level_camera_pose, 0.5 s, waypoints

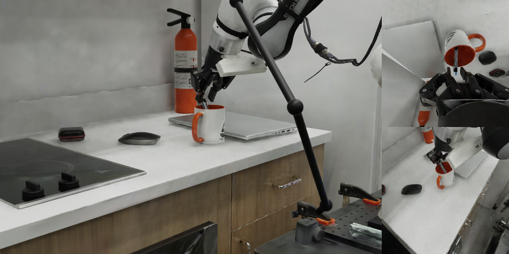R 40 197 1411, -26 85 46, -85 2 -52, 33. Camera 316, 0 20 98, 100 0 0
R510549603474585546415502448033

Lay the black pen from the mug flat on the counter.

R509550603473585545414500449033
